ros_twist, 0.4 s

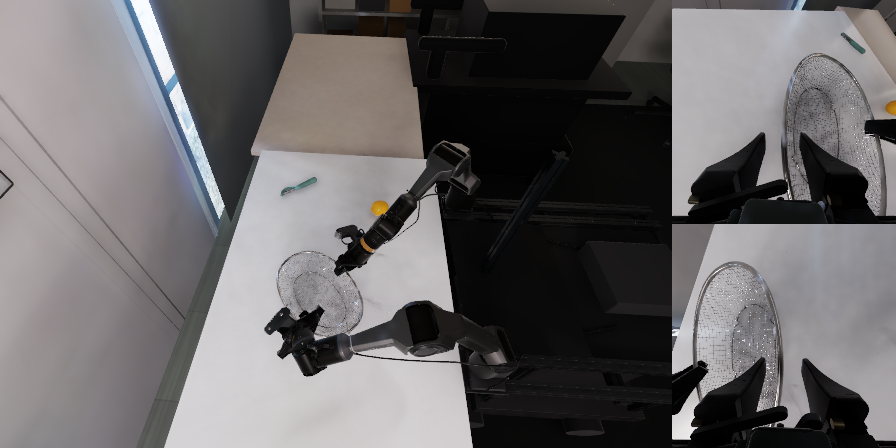R 396 50 60, 50 13 -85, -62 -64 -46, 47. L 510 236 62, 27 -64 -72, -60 -70 39, 45. Camera 371 617 1001, 5 -62 -78, -100 -9 0

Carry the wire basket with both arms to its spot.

right_twist: {linear: {x: 0.000, y: 0.000, z: 0.001}, angular: {x: 0.00, y: 0.00, z: 0.00}}
right_gripper: {position: 0.045}
left_twist: {linear: {x: 0.000, y: 0.001, z: 0.001}, angular: {x: 0.00, y: 0.00, z: 0.00}}
left_gripper: {position: 0.045}
